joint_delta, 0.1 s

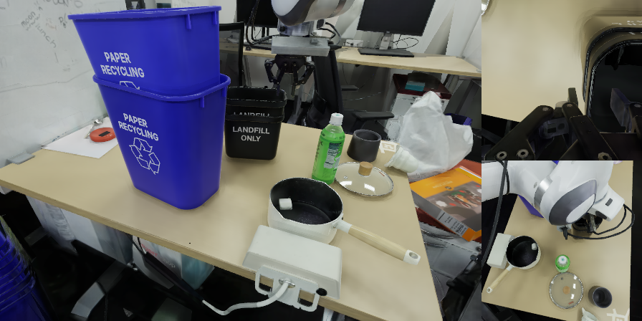R joints 9 42 -19 -76 8 124 35, 769 -83 224, 14 -12 -98, 69 72 1, 40. Camera 258 506 468, 65 -54 -54, -63 -78 2

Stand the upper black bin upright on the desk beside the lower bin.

R488521509499515530490487
